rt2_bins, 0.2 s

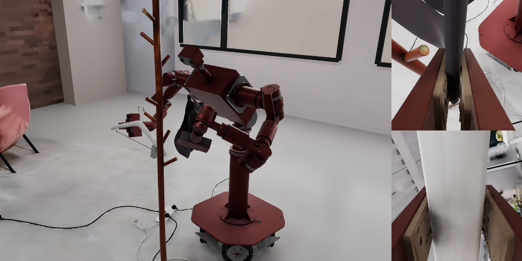R 615 -387 912, 95 22 24, 15 35 -92, 24. L 577 216 954, -38 -67 -63, -68 67 -30, 4. Base. Camera 1537 1402 1600, -60 -72 -34, -77 64 0

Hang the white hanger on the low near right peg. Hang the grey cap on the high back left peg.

0 107 155 116 123 133 140 255 164 141 144 127 118 139 255 128 128 127
